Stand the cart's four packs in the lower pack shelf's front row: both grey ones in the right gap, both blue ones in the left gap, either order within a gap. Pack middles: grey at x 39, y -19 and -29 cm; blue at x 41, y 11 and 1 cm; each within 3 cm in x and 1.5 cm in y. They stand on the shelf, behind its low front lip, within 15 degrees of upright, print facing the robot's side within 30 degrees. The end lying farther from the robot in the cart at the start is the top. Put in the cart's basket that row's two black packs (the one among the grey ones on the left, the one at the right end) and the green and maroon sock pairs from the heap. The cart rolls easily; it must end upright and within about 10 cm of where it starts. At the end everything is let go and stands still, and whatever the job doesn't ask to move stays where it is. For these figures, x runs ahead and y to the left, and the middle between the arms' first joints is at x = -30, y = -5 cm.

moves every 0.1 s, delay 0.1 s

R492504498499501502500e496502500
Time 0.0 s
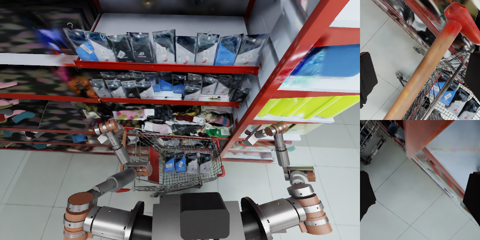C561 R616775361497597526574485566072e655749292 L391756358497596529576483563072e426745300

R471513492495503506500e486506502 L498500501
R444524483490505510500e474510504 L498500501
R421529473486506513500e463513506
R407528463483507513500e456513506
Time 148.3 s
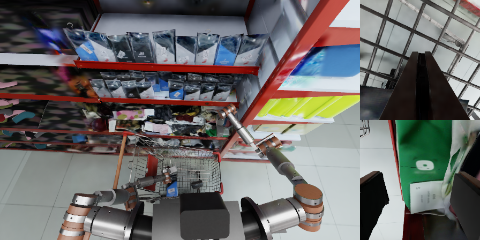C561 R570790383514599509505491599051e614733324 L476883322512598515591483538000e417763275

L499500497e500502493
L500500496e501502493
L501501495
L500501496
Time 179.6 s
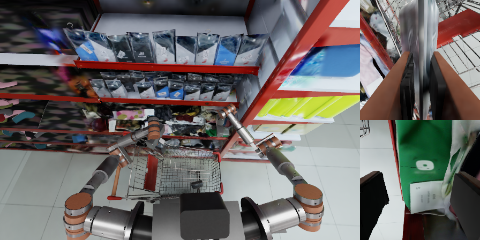C561 R570790383514599509505491599051e614733324 L463763334493599490450487414011e404727322

L522532442489509501490e521528475
L508511477495504500490e508511490
L501502495
hold
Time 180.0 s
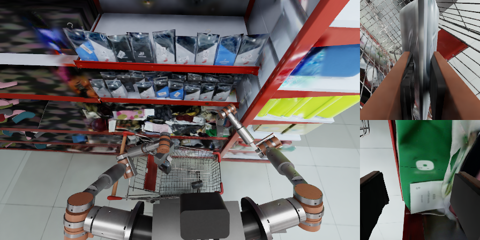C561 R570790383514599509505491599051e614733324 L469771320491598480443478420010e412737314

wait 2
L504505501500498500490e501502498
L514517504500493498490e502508493
L525534507500486495490e503515485
L532549510501481494490e504521478
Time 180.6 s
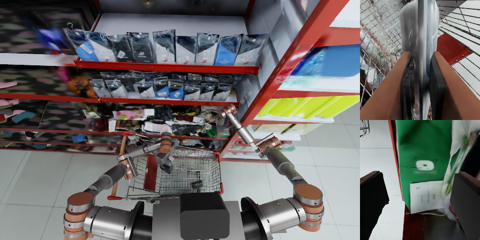C561 R570790383514599509505491599051e614733324 L475778322496598480451481415010e413741311

L532562514502479494490e506525472
L528571516504479495490e506526468
L521577515505479497490e506525466
L513576511506483498490e506523466
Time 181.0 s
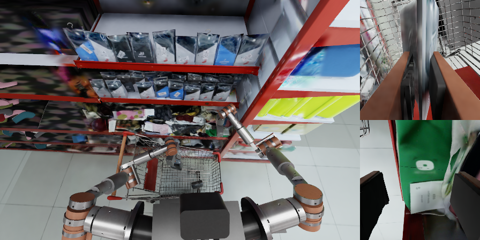C561 R570790383514599509505491599051e614733324 L487807330510599488480490403010e415750299

L506571506506487499490e506520467
L501562501505490500490e506516471
L498547498504494501490e504511477
L498527497503497501490e503507486
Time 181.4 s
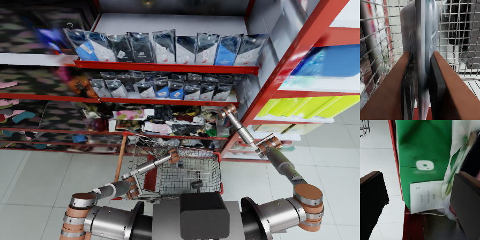C561 R570790383514599509505491599051e614733324 L489831332511599497494498400010e418757289

L499510498e501503494
L500502500
hold
hold
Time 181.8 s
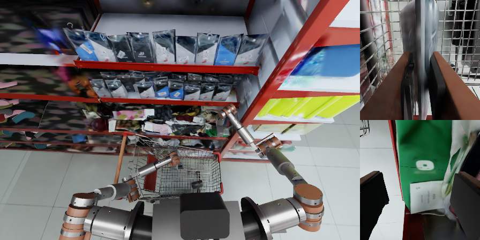C561 R570790383514599509505491599051e614733324 L489836331511599499496500400010e418758286

hold
L500503500500500500506
L501506500
L501506500
L500505499e496498507
L500505500e495497508
